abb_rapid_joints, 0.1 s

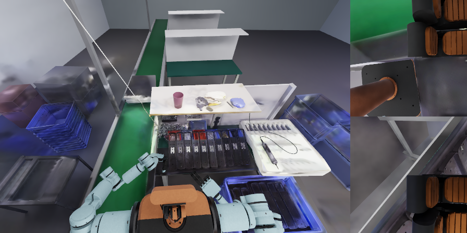R joints 94 -53 15 75 -137 -68 -40, 269 -224 44, 45 2 -89, -86 -26 -44, 145, tips -79 -43 124, -126 -204 92, -100 -217 87, -14 -82 62, 5 -92 53. L joints -140 -91 -34 80 -6 -82 135, 413 97 79, -67 7 -74, 72 30 -62, 141, tips -81 50 120, -117 209 88, -89 217 88, -12 83 62, 8 91 52. Camera -84 0 1219, 68 -4 -73, -6 -100 0
T_ROB_R: MoveAbsJ [94.4,-52.8,14.7,74.7,-136.7,-67.9,-40.3], vmax, fine, tool0;
T_ROB_R: g_MoveTo 144.6;
T_ROB_R: Set_thumb [-78.8,-42.6,123.7];
T_ROB_R: Set_index [-125.5,-203.9,91.7];
T_ROB_R: Set_middle [-100.4,-216.9,86.5];
T_ROB_R: Set_ring [-14.1,-81.5,61.7];
T_ROB_R: Set_little [5.5,-91.9,52.8];
T_ROB_L: MoveAbsJ [-139.6,-91.4,-34.1,80.2,-6.0,-81.9,135.5], vmax, fine, tool0;
T_ROB_L: g_MoveTo 140.5;
T_ROB_L: Set_thumb [-81.2,50.0,120.1];
T_ROB_L: Set_index [-117.3,209.0,88.4];
T_ROB_L: Set_middle [-89.3,216.7,88.1];
T_ROB_L: Set_ring [-12.1,82.7,61.8];
T_ROB_L: Set_little [8.3,91.4,52.2];

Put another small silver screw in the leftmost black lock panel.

T_ROB_R: g_MoveTo 144.7;
T_ROB_R: Set_thumb [-78.6,-42.7,123.7];
T_ROB_R: Set_index [-125.6,-204.0,91.6];
T_ROB_R: Set_middle [-100.2,-216.6,86.9];
T_ROB_R: Set_little [5.5,-91.9,52.7];
T_ROB_L: MoveAbsJ [-139.3,-90.9,-34.0,80.4,-6.1,-81.7,135.4], vmax, fine, tool0;
T_ROB_L: Set_thumb [-81.0,50.5,120.0];
T_ROB_L: Set_index [-117.4,209.2,88.1];
T_ROB_L: Set_middle [-88.9,216.1,88.7];
T_ROB_L: Set_ring [-12.1,82.8,61.9];
T_ROB_L: Set_little [8.3,91.6,52.9];
